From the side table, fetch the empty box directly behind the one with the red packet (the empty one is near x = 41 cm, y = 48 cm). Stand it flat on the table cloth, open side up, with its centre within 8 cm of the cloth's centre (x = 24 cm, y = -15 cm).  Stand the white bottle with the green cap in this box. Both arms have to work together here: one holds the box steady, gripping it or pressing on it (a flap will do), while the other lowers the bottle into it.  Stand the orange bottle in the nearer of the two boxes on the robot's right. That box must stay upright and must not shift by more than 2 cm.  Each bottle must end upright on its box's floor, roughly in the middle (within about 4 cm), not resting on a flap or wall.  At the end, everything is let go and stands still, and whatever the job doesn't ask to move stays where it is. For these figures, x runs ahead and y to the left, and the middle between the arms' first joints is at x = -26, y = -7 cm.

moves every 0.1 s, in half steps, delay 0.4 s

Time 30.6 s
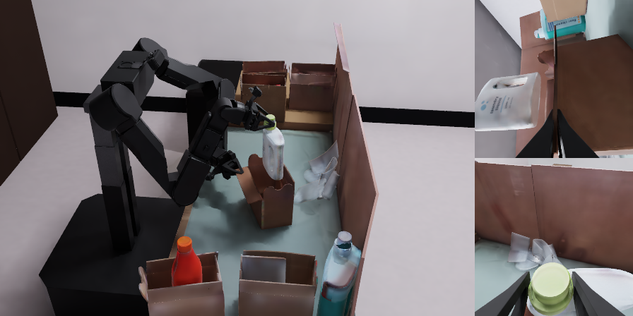C534 R529718625593535515516500401045e451763583 L504773627562491422522597506002e485734727

R496632498497502508490
R494640503497500508490
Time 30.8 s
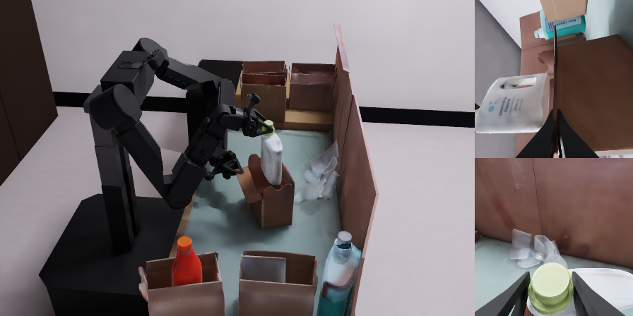C534 R529724625593534516516501401045e445767584 L504773627562491422522597506002e485734727

R494628503499500508490
R496614500499500506490
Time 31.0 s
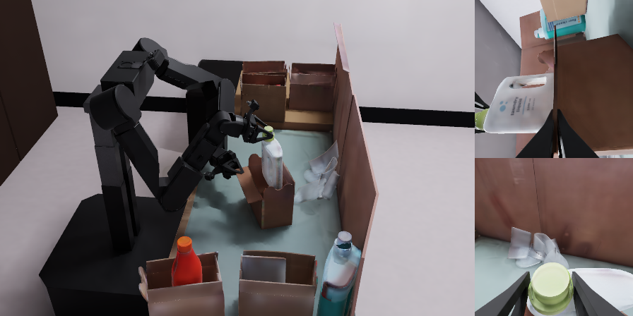C534 R529733625593532515516501401045e439770583 L504773627562491422522597506002e485734727

R496582500
R496562500
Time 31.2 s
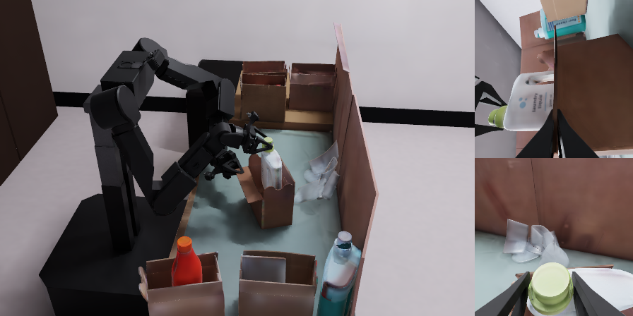C534 R529745625593533515515500401045e432773582 L504773627562491422522597506002e485734727

R496542502
R496534504
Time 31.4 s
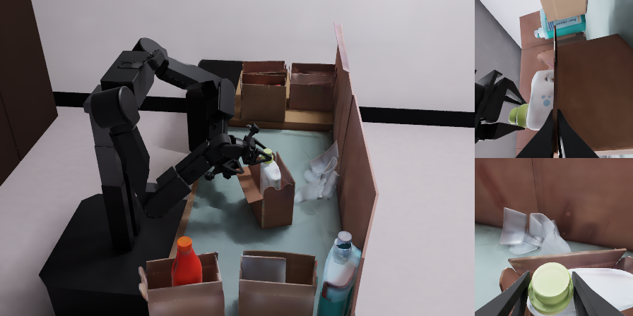C534 R529756625593534515515501401045e427775581 L504773627562491422522597506002e485734727

R494528503
R492528501499500506490
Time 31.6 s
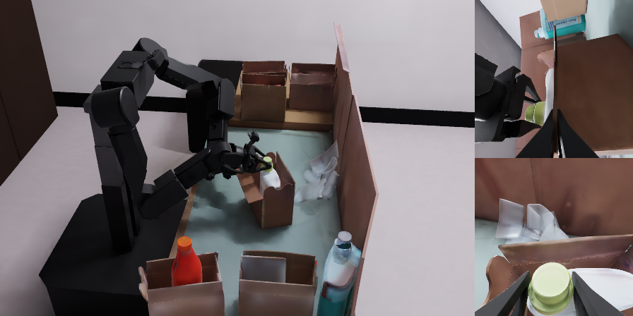C534 R529762625593535514515500401045e424776581 L504773627562491422522597506002e485734727

R490526501499500506527
R490526501499500506527
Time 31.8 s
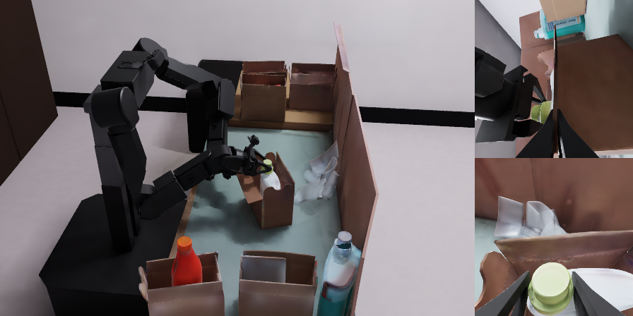C534 R529763625593533515515500401045e423776581 L504774627562491422522597506002e485734727

R490528501499500508525
R490536501497500510506
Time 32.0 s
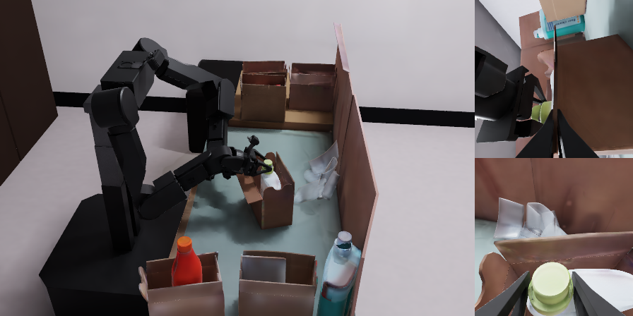C534 R530763625593533515515500401045e423776581 L504774627562491422522597506002e485734727

R492532501499500508500
R492526501499500506500
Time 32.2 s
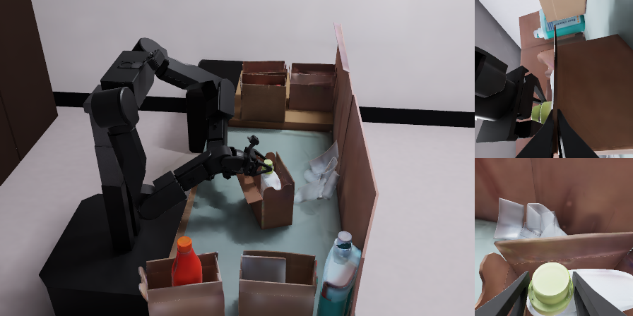C534 R530762625594531515516500401065e423776581 L504774627562491422522597506002e485734727

R494524501499500506500
R496504500
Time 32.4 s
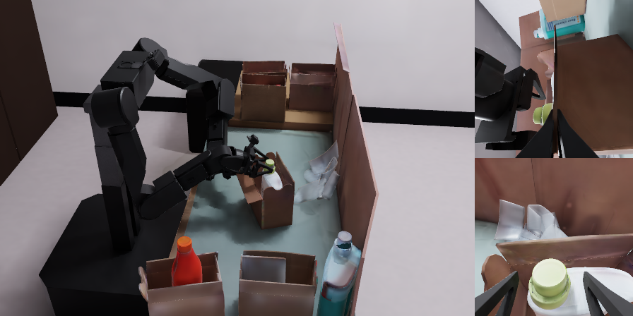C534 R530762625594532515516500401071e423776581 L504774627562491422522597506002e485734727

R500482500
R502464500
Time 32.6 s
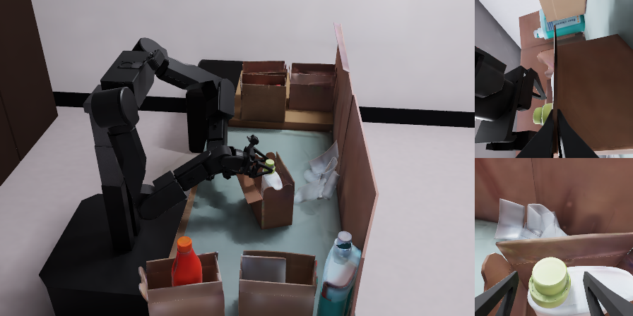C534 R529763625593533515516500401071e423776581 L504774627562491422522597506002e485734727

R504450502
R506452501501500492500
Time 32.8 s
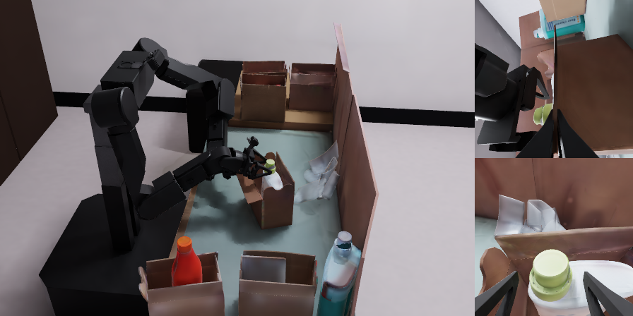C534 R528765625592536515516500401071e422776581 L504774627562491422522597506002e485734727

R504466502501500492500
R502482500
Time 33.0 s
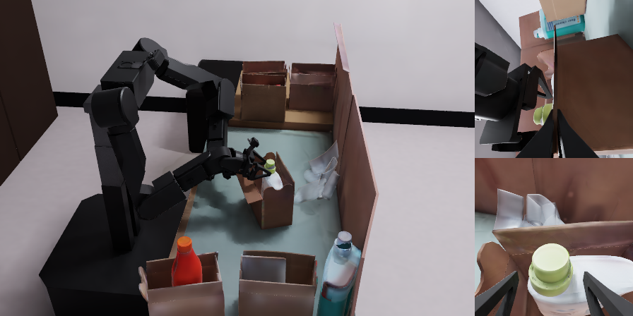C534 R528766625591538515516500401071e423776581 L504774627562491422522597506002e485734727

R502484500
R502484500
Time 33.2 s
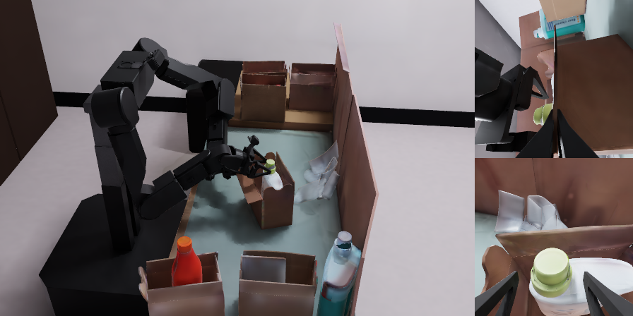C534 R528762625592537515516500401071e424776581 L504774627562491422522597506002e485734727

R502484500
R502486500
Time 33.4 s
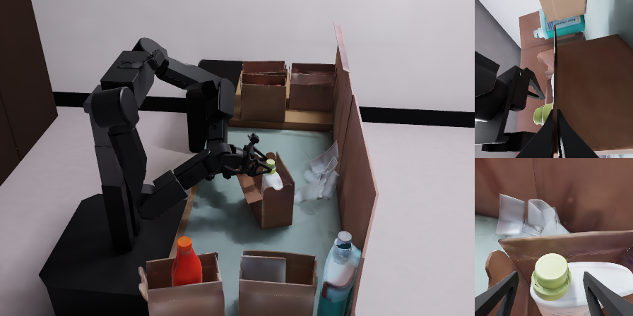C534 R528762625592537515516500401071e424776581 L504774627562491422522597506002e485734727

R502488500
R502492500
R502494500
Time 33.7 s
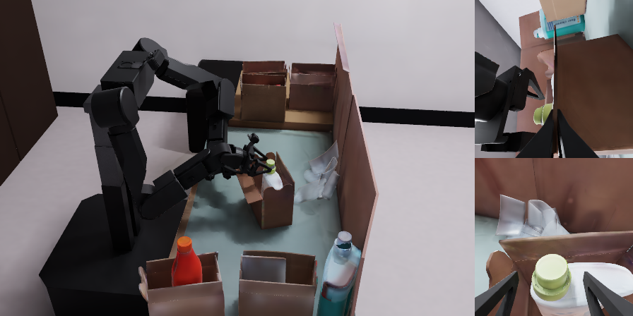C534 R528762625592536515516500401071e424776581 L504774627562491422522597506002e485734727

hold
hold
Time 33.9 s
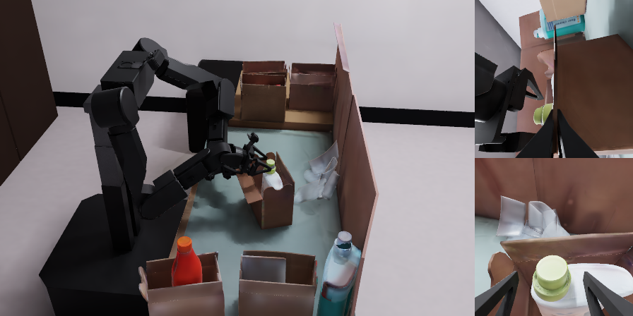C534 R528761625592536515516500401071e424776581 L504774627562491422522597506002e485734727

hold
hold
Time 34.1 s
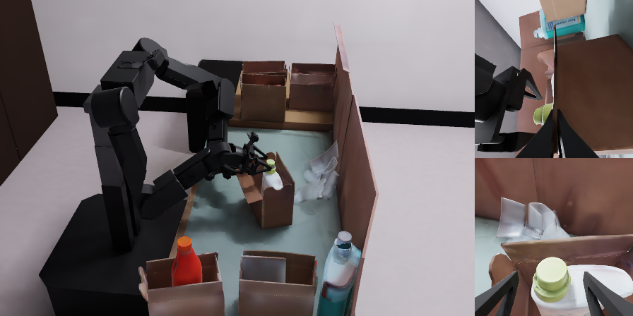C534 R528760625592535515516500401071e424775581 L504774627562491422522597506002e485734727

R478482496 L500498500500500500528
R457464492 L500498500500500500528
R429438491 L487502513500500500521
R412436485 L475504529
R418440488 L455500553
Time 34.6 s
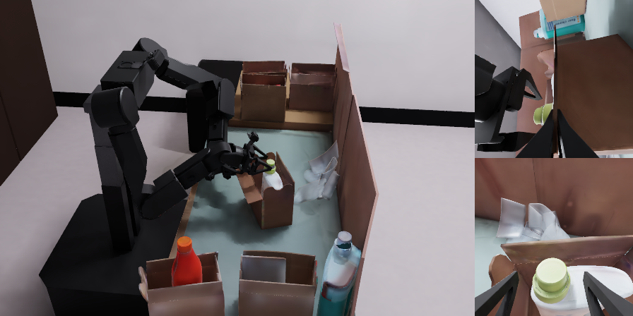C534 R528759625592536515516500401071e424775581 L504774627563491423522597506008e485734727

R433444493 L436496563
R460474498 L435494553501504506500e467502566
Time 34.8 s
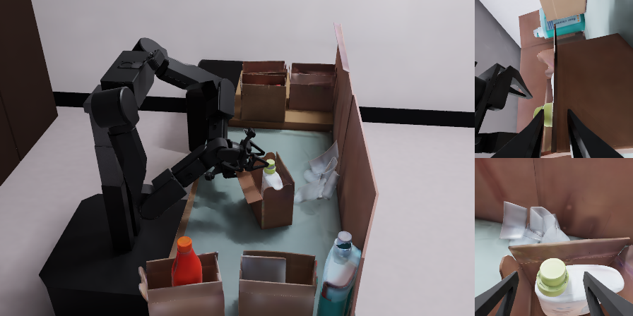C534 R522753624592536514515500401071e422776580 L505773628563490423522597506028e485734728

R482496500 L445486536501504506500e471502553
R494512501 L467486515497502506500
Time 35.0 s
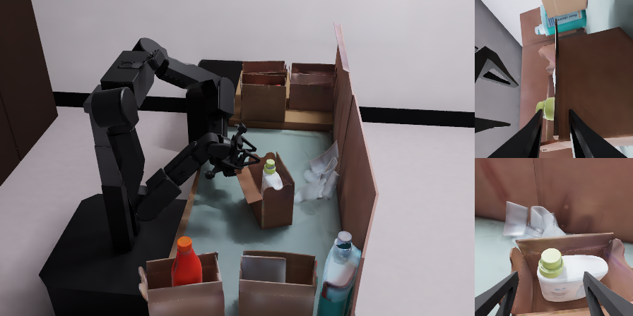C534 R514746622592535514515500401071e420776579 L503772633564488424525597506028e484733732

R494514501 L482486500
R494514501 L491496495
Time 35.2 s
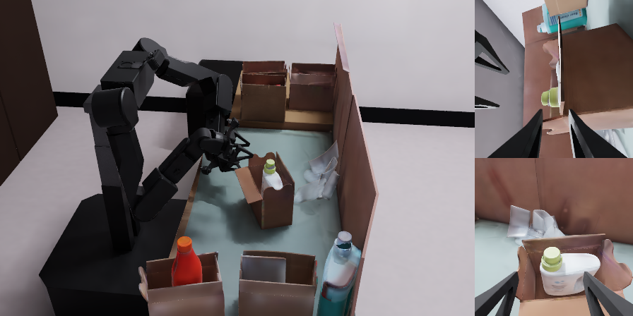C534 R510742622593534515515501401071e419776579 L498772639564490423524597508028e481733738

R494514501 L491498495
R496510500 L491498495
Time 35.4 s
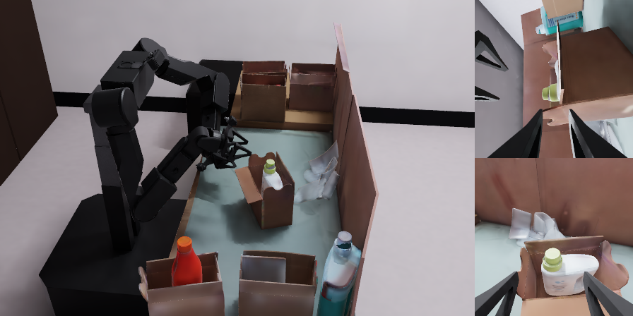C534 R510742622593533515516501401071e419776579 L495771642564491424522597507028e479733741

R498506500 L491498495
L494498497
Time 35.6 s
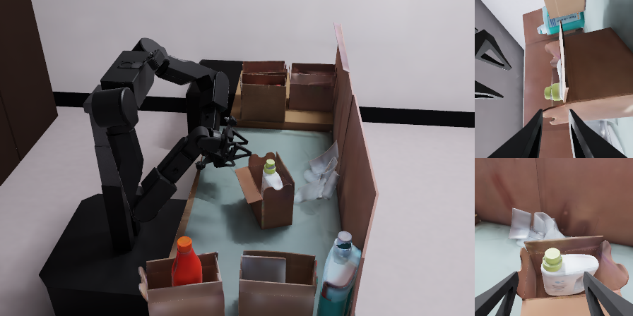C534 R510742622593534515516501401071e419776578 L495771642564491424522597507028e479733742

L494500497
hold
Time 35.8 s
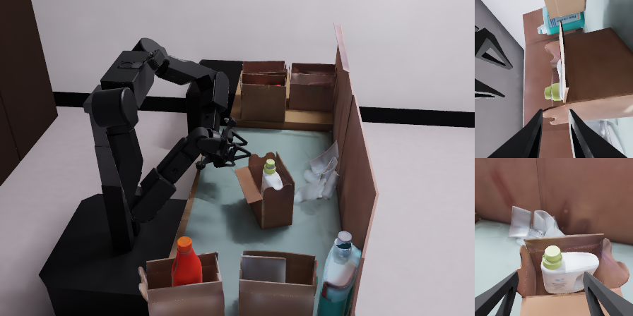C534 R509743622593535515516500401071e418776578 L495770642564491423522597507028e479733742

hold
hold
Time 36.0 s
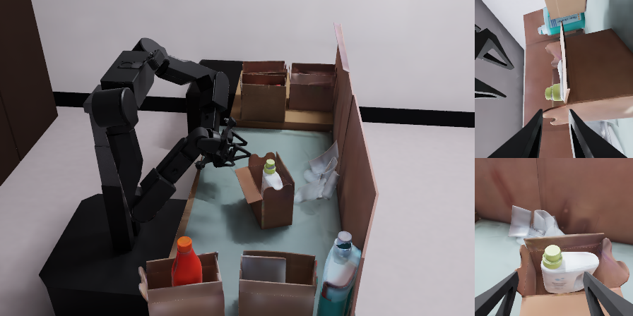C534 R509743622593535515516500401071e418776578 L494770641563491423522597506028e479733742

hold
hold
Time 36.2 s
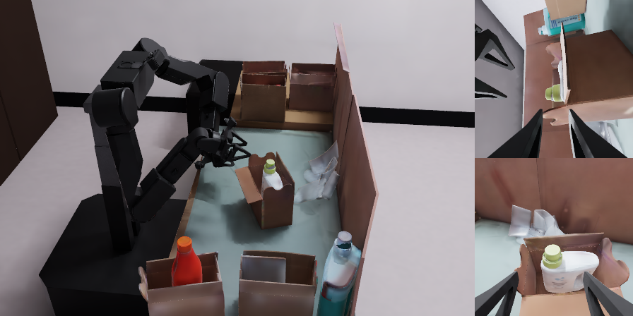C534 R509743622593535515516500401071e418776578 L494770641563491423521597506028e479733742

hold
hold
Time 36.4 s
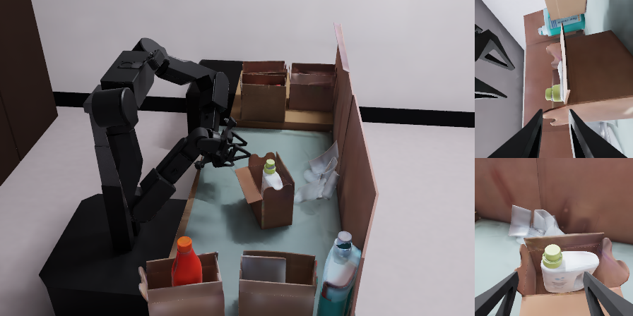C534 R509743622593535515516500401071e418776578 L494770641563491423521598506028e479733742

hold
hold
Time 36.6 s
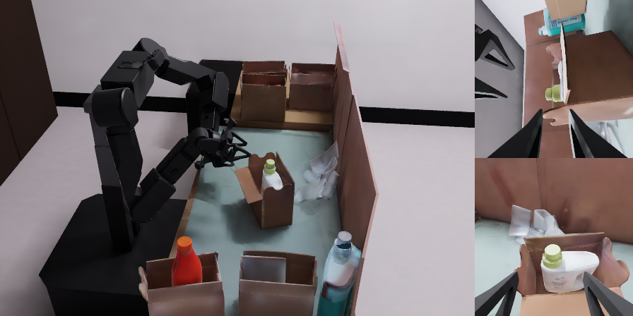C534 R509743622593535515516500401071e418776578 L494770641563491423521597506028e479733742

hold
hold
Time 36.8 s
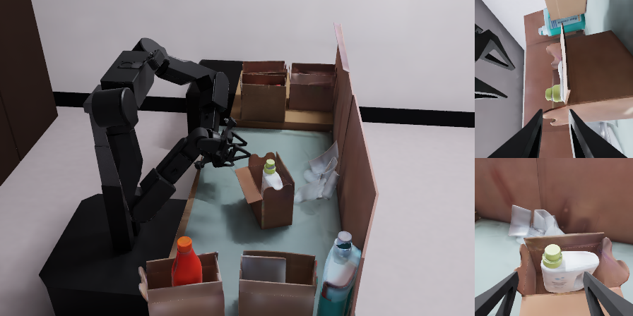C534 R509743622593535515516500401071e418776578 L494770641563491423521597506028e479733742

hold
hold
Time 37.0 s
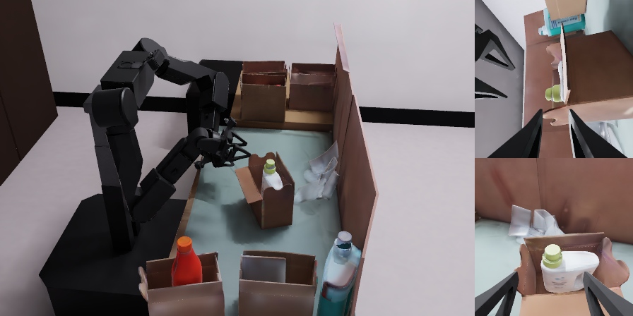C534 R509743622593535515516500401071e418776578 L494770641563491423521597506028e479733742

hold
hold
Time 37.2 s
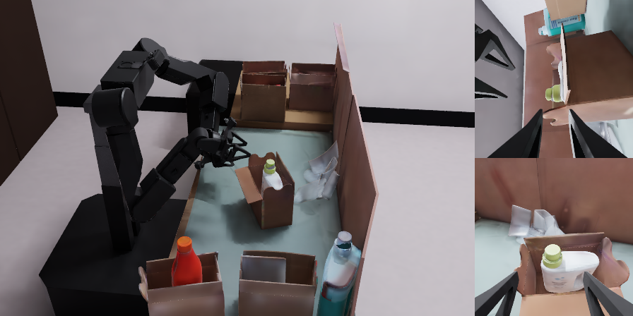C534 R509743622593535515516500401071e418776578 L494770641563491423521597506028e479733742

done
